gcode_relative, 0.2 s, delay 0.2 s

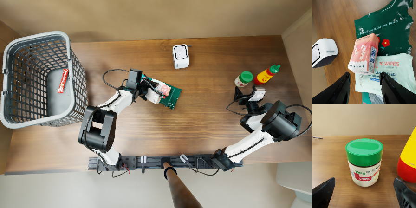R 386 -471 46, 98 3 -19, 3 -100 -2, 98. L 393 41 68, 32 -63 -70, -66 39 -65, 45. Camera 43 34 905, 29 1 -96, -2 -100 -2

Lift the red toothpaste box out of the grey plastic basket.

T2 G91 G1 X-11.7 Y4.8 Z2.4 A0.0 B0.0 C0.0 S45.6
